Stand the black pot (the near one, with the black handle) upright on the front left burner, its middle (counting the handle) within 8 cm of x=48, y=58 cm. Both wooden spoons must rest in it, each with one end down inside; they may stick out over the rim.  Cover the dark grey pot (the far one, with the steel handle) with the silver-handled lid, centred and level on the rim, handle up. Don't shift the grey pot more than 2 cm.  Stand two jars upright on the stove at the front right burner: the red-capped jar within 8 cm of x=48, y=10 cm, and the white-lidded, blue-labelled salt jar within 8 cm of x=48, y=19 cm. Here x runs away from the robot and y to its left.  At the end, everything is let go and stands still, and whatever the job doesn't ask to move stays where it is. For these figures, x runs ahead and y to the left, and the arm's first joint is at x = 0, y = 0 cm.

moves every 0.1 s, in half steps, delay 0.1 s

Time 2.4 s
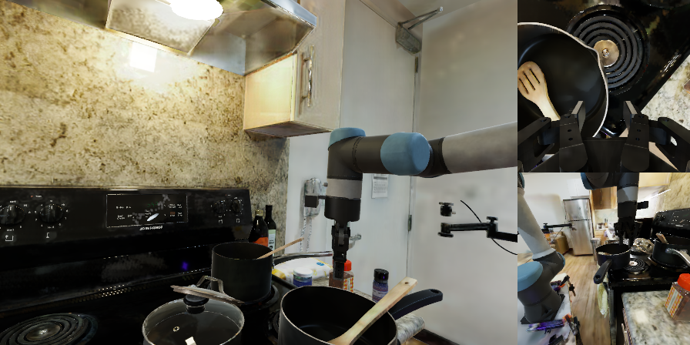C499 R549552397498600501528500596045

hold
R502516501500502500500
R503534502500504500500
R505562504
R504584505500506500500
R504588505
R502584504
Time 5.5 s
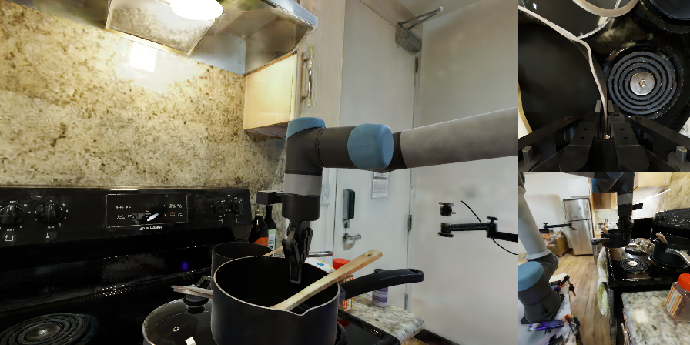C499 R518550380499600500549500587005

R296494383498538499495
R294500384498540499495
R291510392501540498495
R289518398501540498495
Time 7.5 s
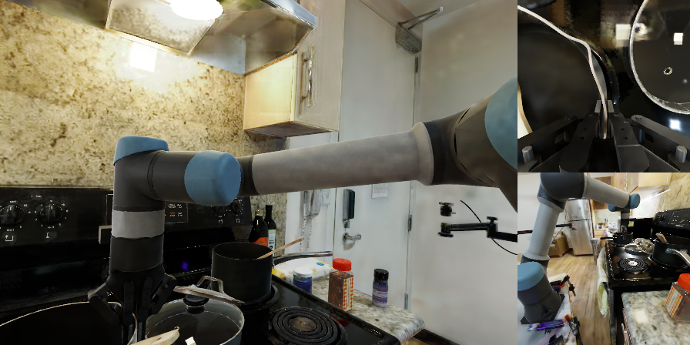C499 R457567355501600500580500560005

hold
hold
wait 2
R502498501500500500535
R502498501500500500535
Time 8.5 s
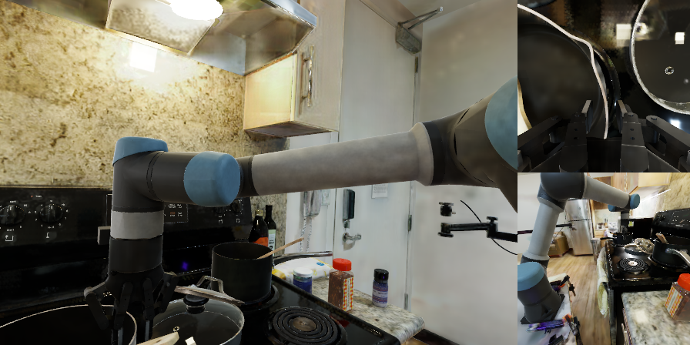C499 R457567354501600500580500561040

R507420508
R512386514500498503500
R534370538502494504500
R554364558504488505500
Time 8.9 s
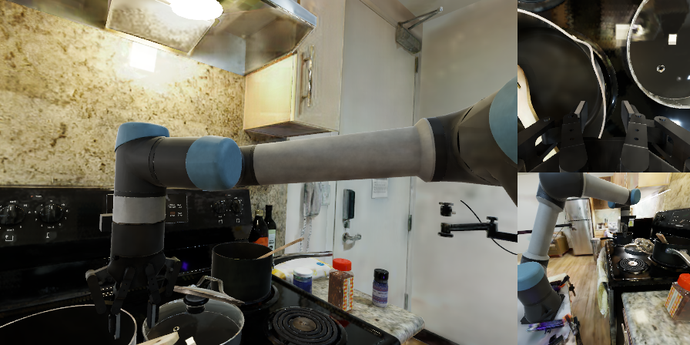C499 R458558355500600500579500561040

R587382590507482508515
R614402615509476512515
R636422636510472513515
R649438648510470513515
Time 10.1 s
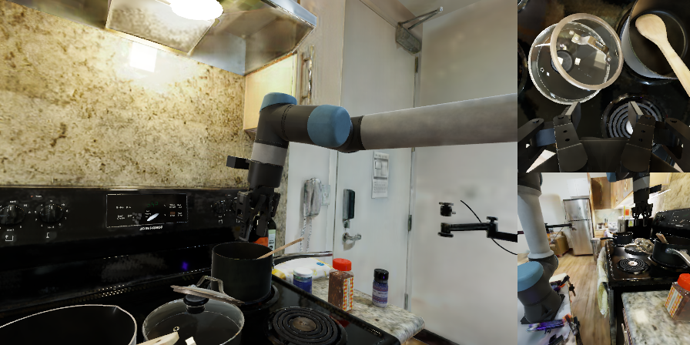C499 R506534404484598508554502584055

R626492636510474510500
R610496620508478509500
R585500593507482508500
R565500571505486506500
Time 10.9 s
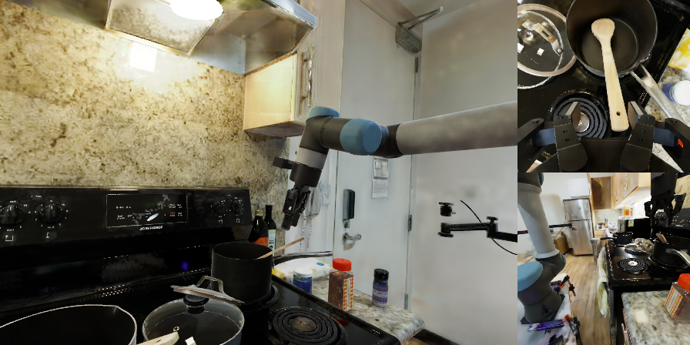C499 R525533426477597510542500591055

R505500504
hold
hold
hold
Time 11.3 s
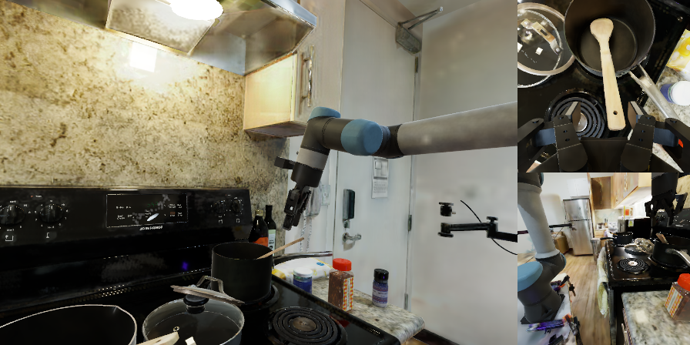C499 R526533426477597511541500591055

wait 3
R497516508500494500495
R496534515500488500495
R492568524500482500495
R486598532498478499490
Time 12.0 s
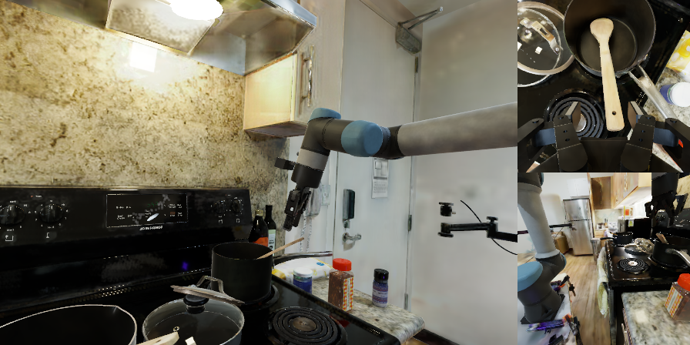C499 R525535427476597510538500592052

R482604527498480499500
R480604523498486499500
R484588515498492499500
R484572511500496500504
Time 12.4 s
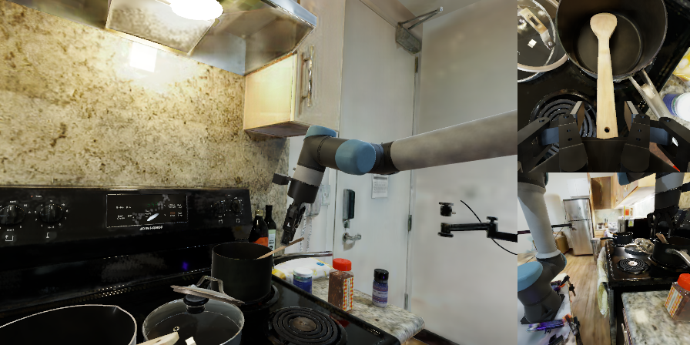C499 R524545430476597509532500595046

R488550506500498500505
R490534503500498500505
R494520501498498499460
R496510499498498499460
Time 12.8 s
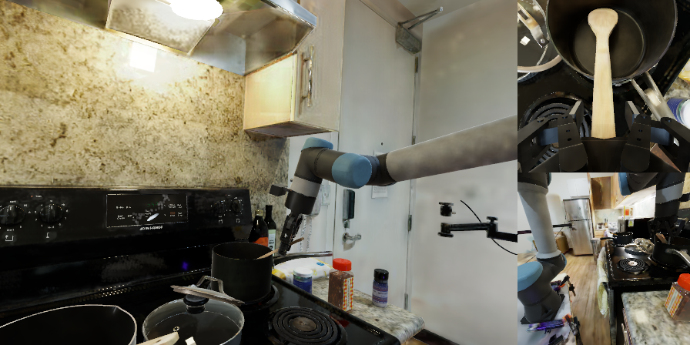C499 R523552431475597509531499595049

R496506499498500499460
R498504499498500499460
R497504500500500500460
R497504500500500500476
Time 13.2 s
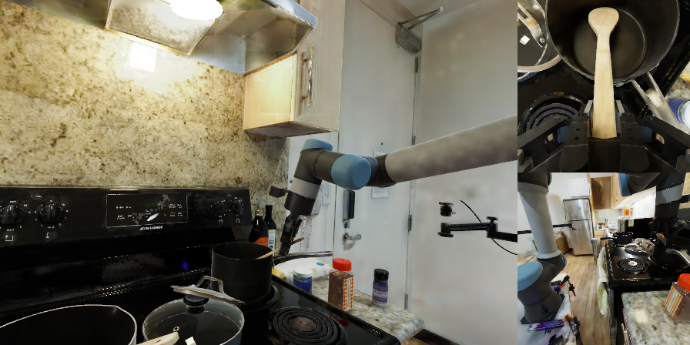C499 R522552431476597508530500595023

R497504500500500500479
R498504499500500500479
R498504499498500499479
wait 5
R507484500499496502490
R513466500500494503490
R526426502501488506490
R538390506503484510490
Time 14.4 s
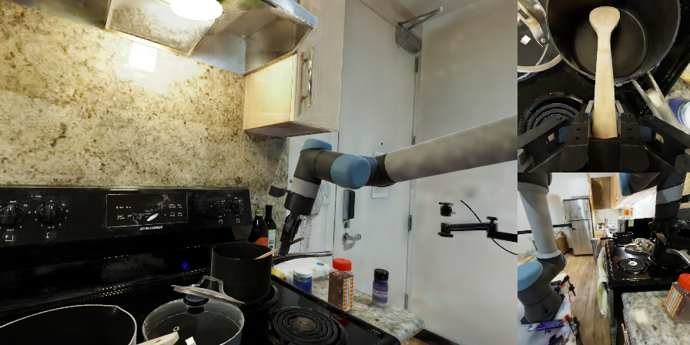C499 R523551431475597507529500596021

R545358503503480512490
R549338501505478514490
R534348481505480514490
R517360460503480512490
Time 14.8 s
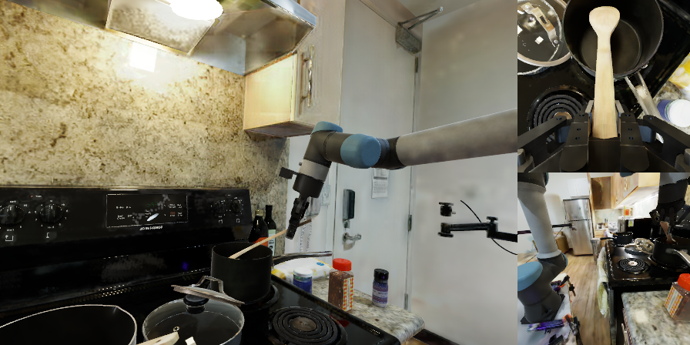C499 R527538431471595506522501598021

R484396421503486510490
R457424391502488507490
R428454356504492505490
R405474332502494504490
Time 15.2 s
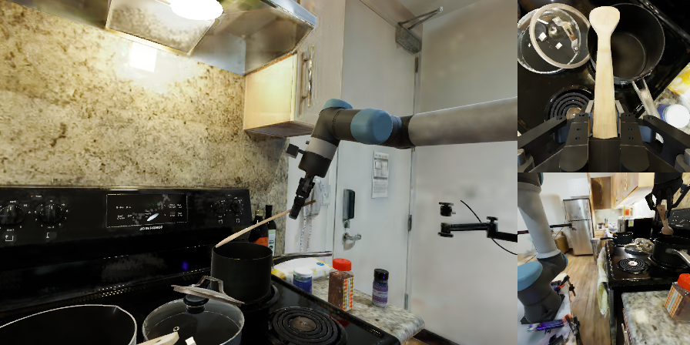C499 R525524422467594505515500599021

R391488314
R384496304
R382500300
R381502299500498503490
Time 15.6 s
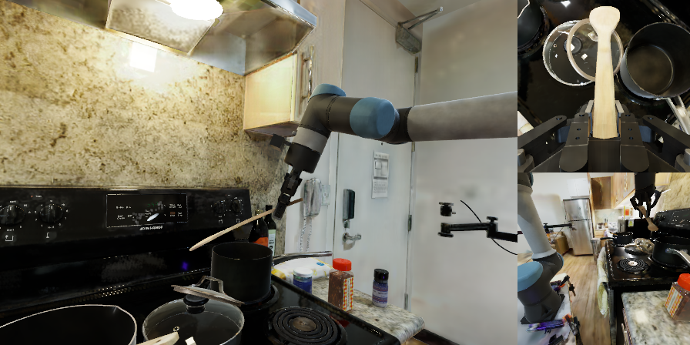C499 R513523403466594504513500599021

R379504298
R379504298
R379508298502498501490
R379510298
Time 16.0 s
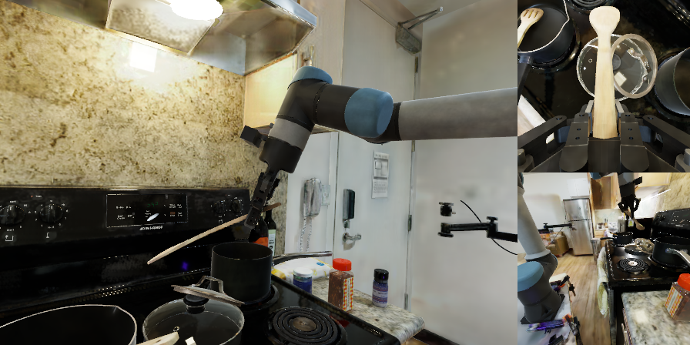C499 R497524376465594504513500599021

R385528317503498502490
R390546333
R402584370502498504490
R414616401
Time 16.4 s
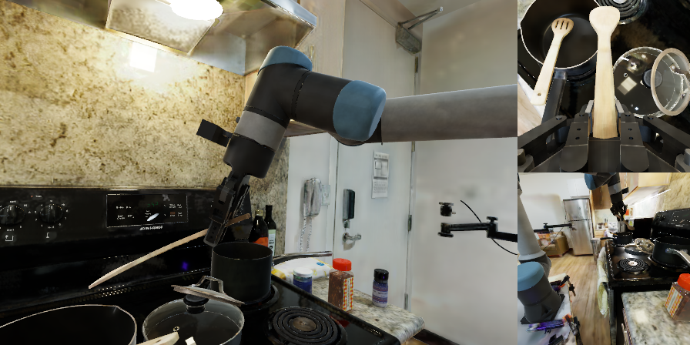C499 R483529354465594505512499599021

R432636437
R446644462
R462628481
R474610491500498500490
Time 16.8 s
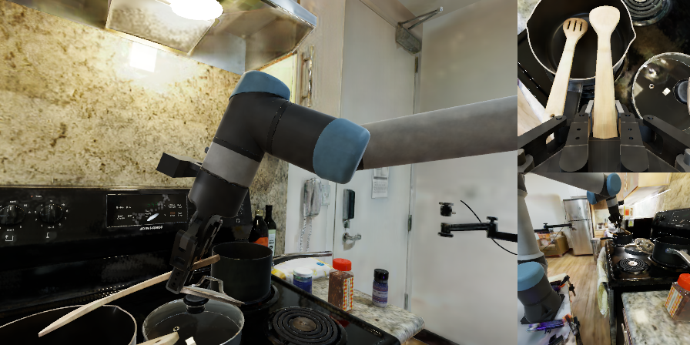C499 R475543347464593505511499599021

R485586496
R491566498
R496544499
R497526500
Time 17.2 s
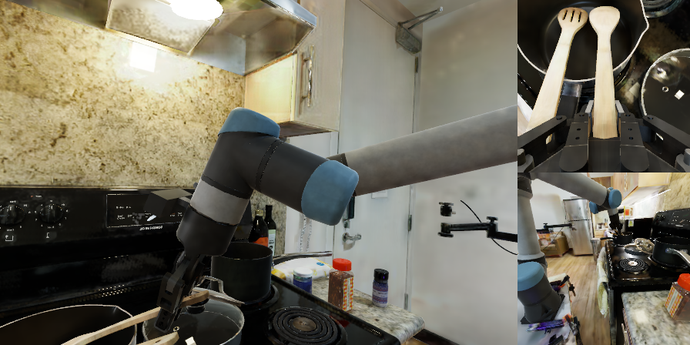C499 R473554346464593505511499599021

R500514500
R500506500
hold
hold
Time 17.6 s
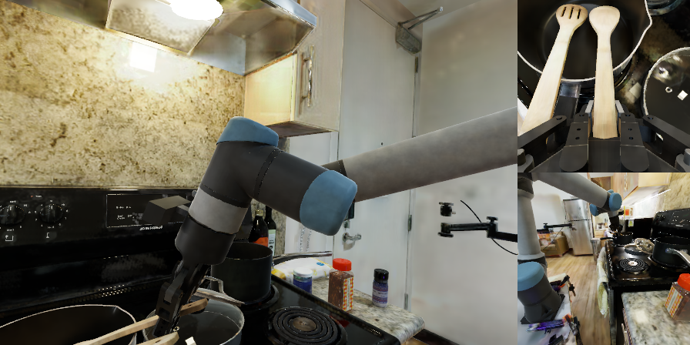C499 R472556346464593505511499599021

hold
R502502501500500500521
R502500501500500500521
R502500501500500500521
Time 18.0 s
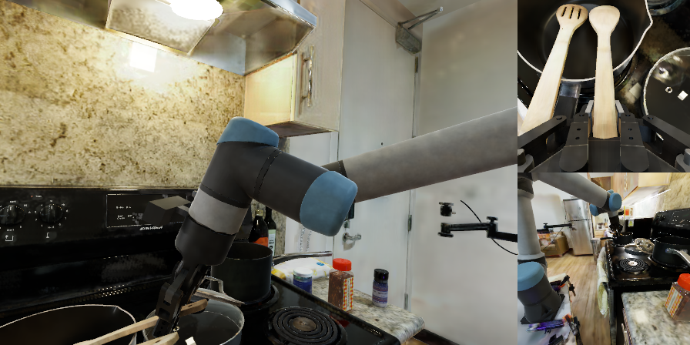C499 R472557346464593505511499599021

R502498501500500500521
R501480498500500500519
R499460494
R498430496498506499500
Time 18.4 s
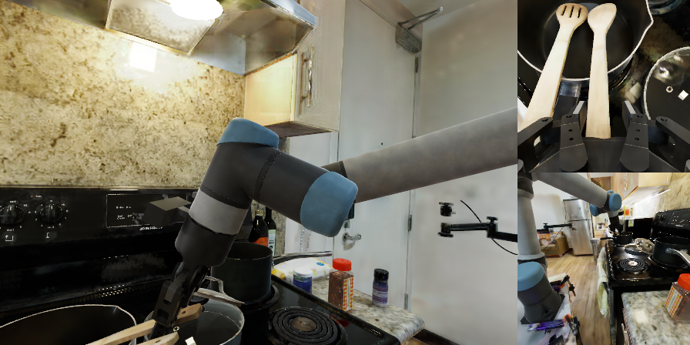C499 R473557346464593504510499599042

R497402498498512499500
R498400516494528495500
R498406533492544491500
R502432561488568486508
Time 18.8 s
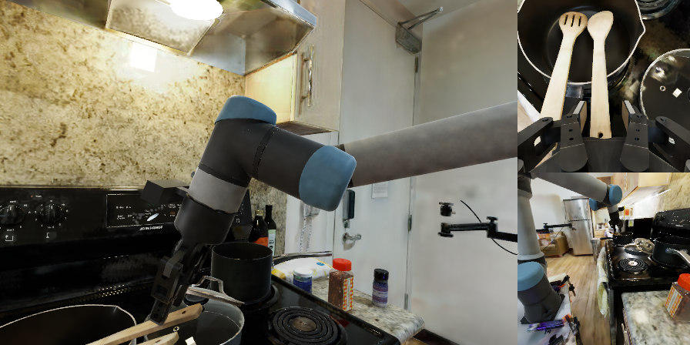C499 R472547347466594505517501598042

R504456588483588482508
R506478609481604478508
R508492623478616476508
R509500632478622473500
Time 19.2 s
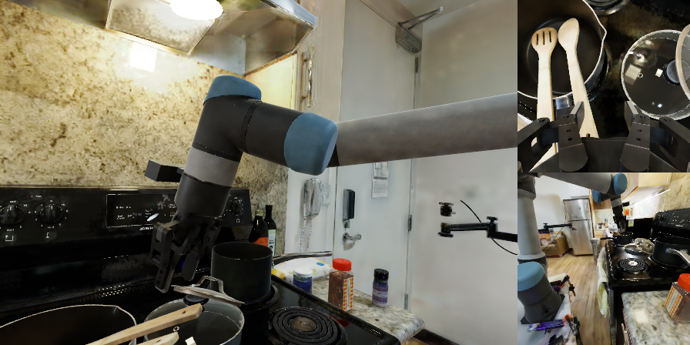C499 R473543355475596508547505588048

R510504634476626472500
R510506634476628472500
R508506636474628471500
R508506636474628471500
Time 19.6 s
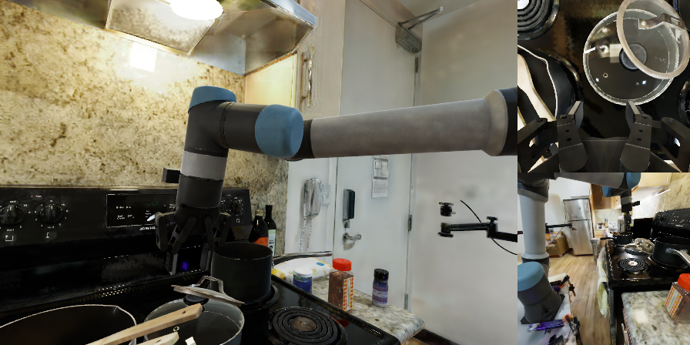C499 R474544373493600506588503547050

R510508637476628469500
R510508634476628469500
R510508634476630469500
R510508634476630469500
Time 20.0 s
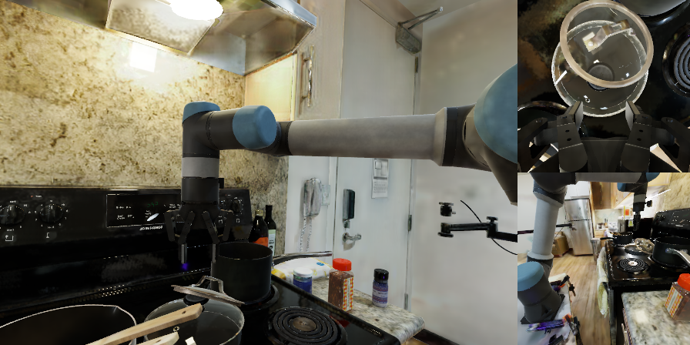C499 R475545387505600497600495503050

R510508634476630472500
R509506629476622472500
R506506622478616473500
R507504605480600477500
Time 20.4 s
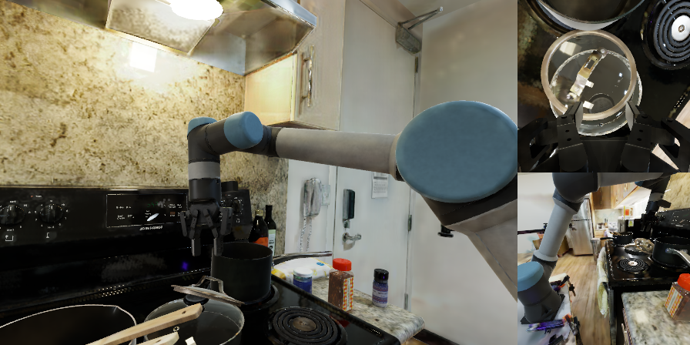C499 R476547404512597480583479448050

R506504589484586481500
R505504571486568485500
R503502557490554487500
R500500540493538492500
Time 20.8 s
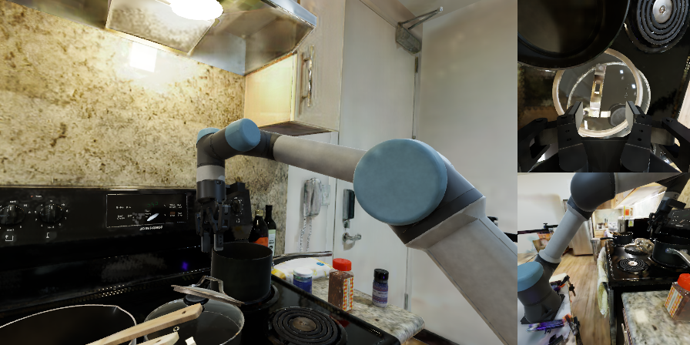C499 R477548415511594469559469425050

R501498526496524495500
R501498516500514497500
R501498508500506500500
R499498504
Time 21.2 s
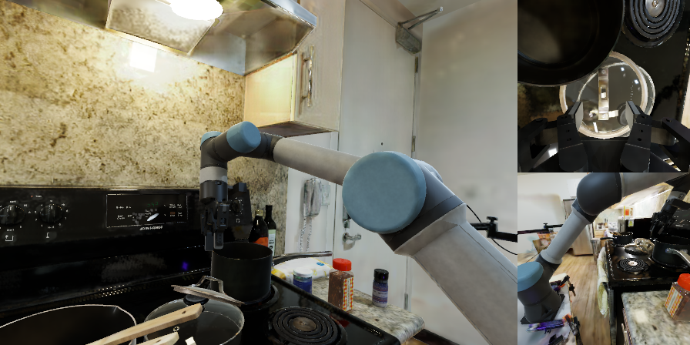C499 R477548417510594467551466421050

R499496504
R499496502
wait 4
R500516493500500500495
R502536487500498500495
R505566474500498500495
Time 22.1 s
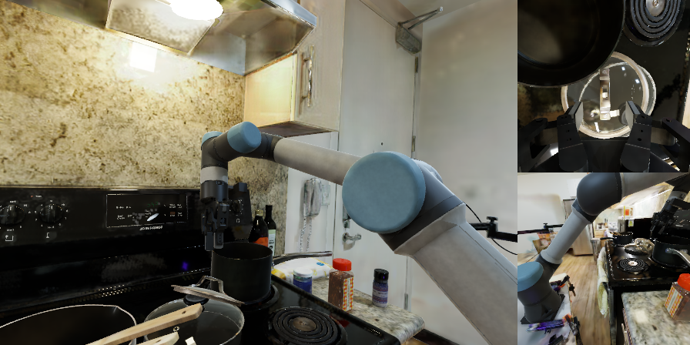C499 R477549418510594467550466420050

R507590463
R509594462
R510590463
R508574469
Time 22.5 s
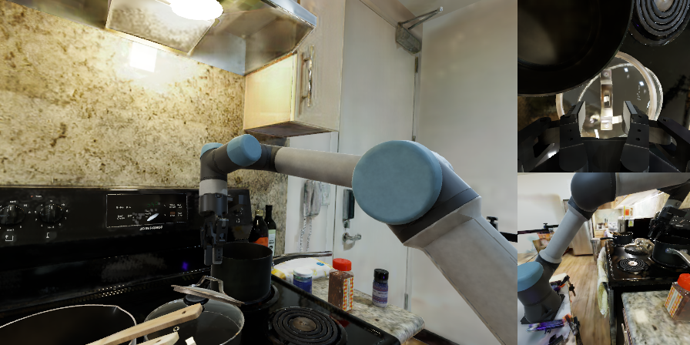C499 R478559414510594467551466421045

R508558473
R506538479
R504522485
R503512490500498500460
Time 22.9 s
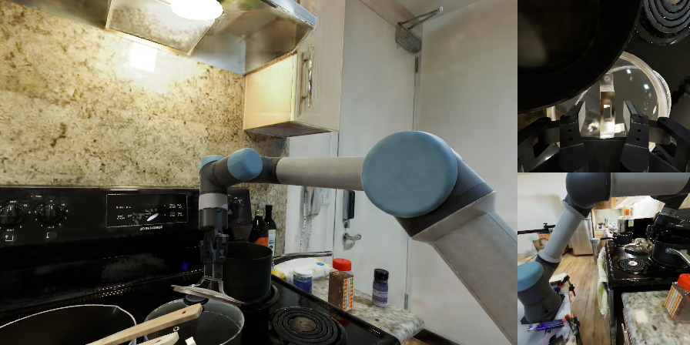C499 R478566412510594467551467421045

R500504493500498500460
R502502494500498500460
R501500496
R501498496500500500466
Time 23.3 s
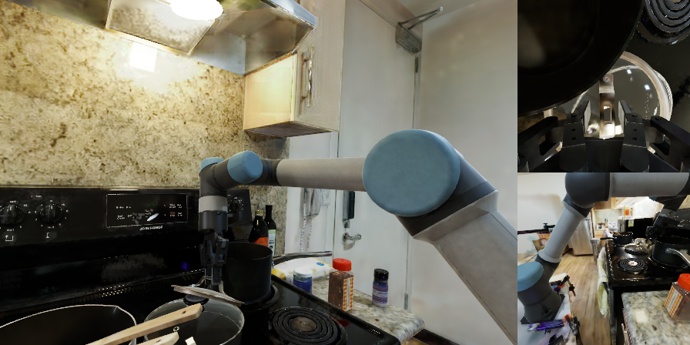C499 R478567411510594467551466421019

R500498497500500500481
R501500498500500500484
R501500498500500500484
R500500500500500500484
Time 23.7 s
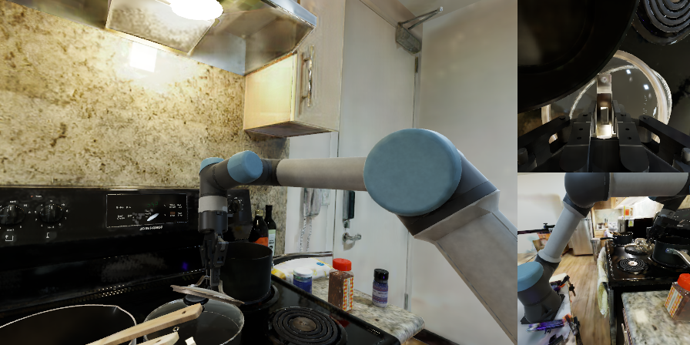C499 R478566411510594467551466421016

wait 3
R496488489
R490476477
R486458469508496499490
R483440462517492498490
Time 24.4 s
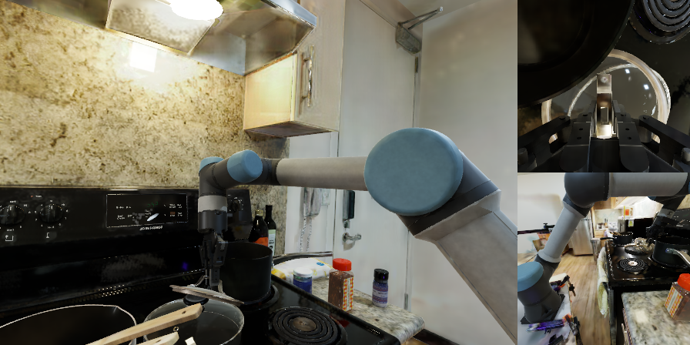C499 R478565409510594467551466421016

R481412461535482493490
R483390460552474491490
R484372461564468488490
R483362462571466488490
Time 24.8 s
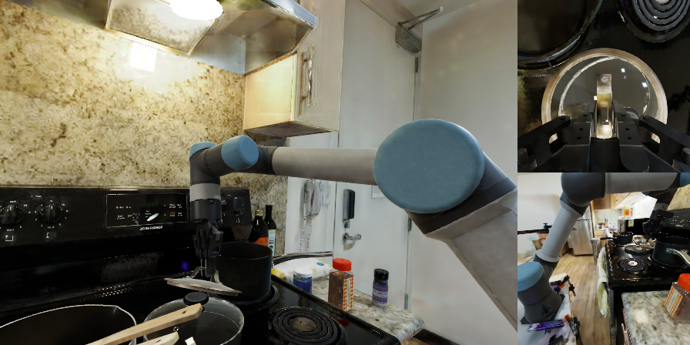C499 R476555404515597482557477421016

R492372481567462490490
R499384502560462493490
R518414543544456498490
R535440581530452500490
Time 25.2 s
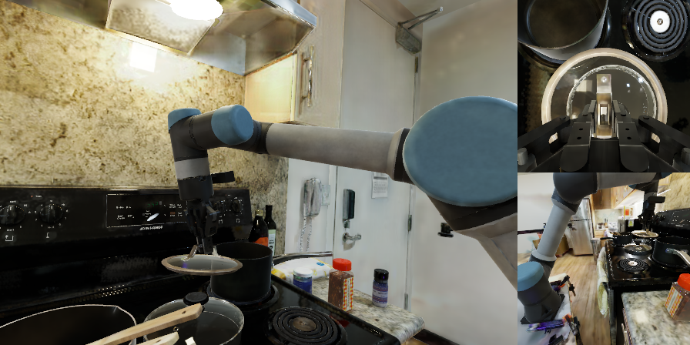C499 R475543402520598508567493426016

R556464622517444500490
R571480655510438500490
R580490674506434499490
R587496685503432500490
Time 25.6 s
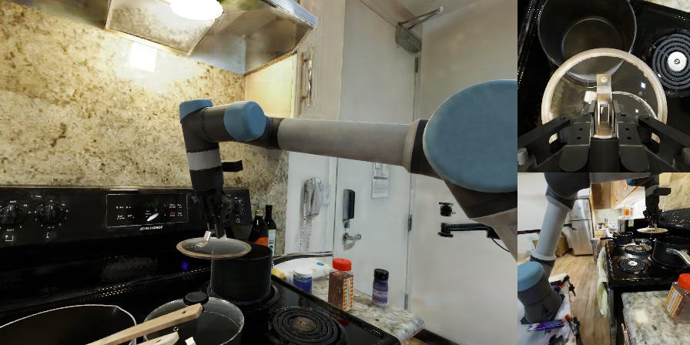C499 R481537417515596522584499445016

R581502673503436500490
R576508659502442501490
R560526624502456501490
R546542592500466500490
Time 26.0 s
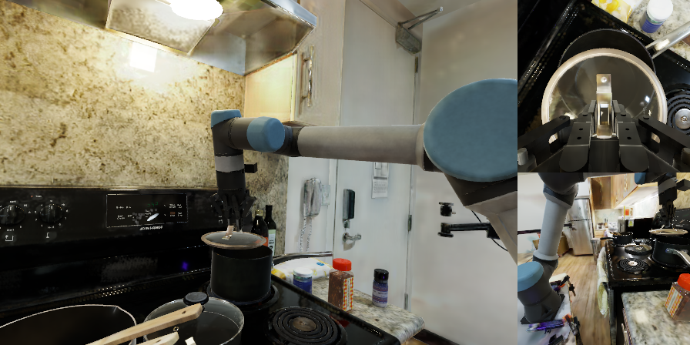C499 R490538437509596526595500469016

R530548560500478500490
R519550534500488500490
R511544518500494500490
R506538509
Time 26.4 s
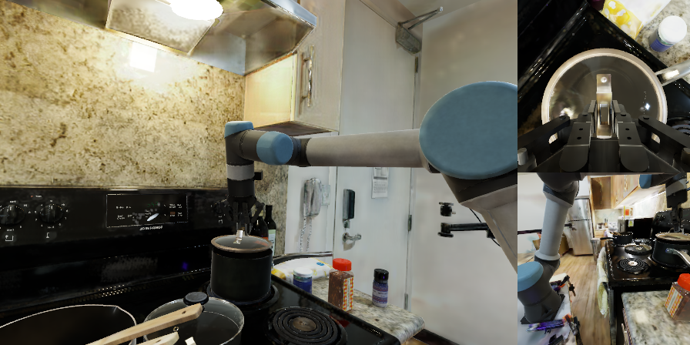C499 R494544444507596527597499477016

R504526505
R502516504
R502508504
R502504504
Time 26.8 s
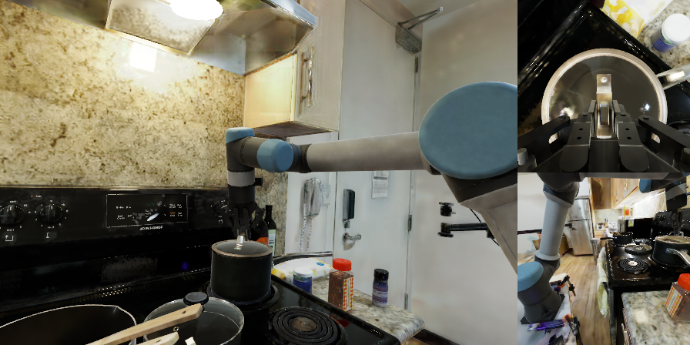C499 R494547444507596527598499478016

R502502504
R502502504
hold
hold
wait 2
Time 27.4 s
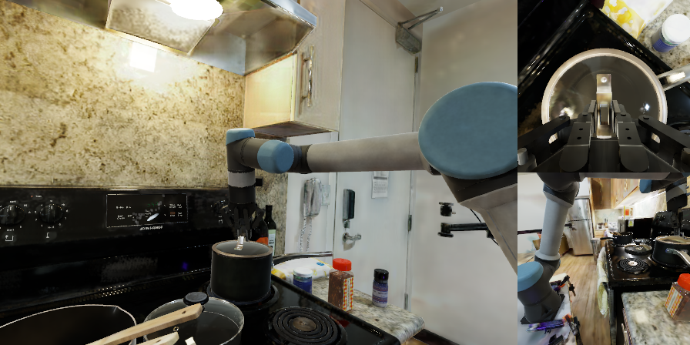C499 R494547445507596527597500478016

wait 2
R498500499500500500528
R498500499500500500528
R498500499500500500528
R498498499500500500528
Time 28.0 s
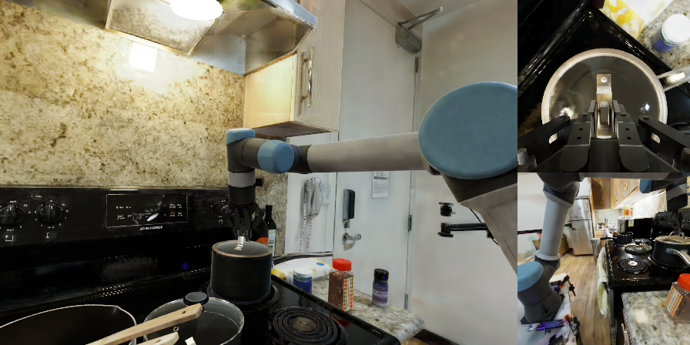C499 R494547445507596527597500478018

R500478500500500500524
R502458501500500500509
R519444512497498500500
R536436522494496501500
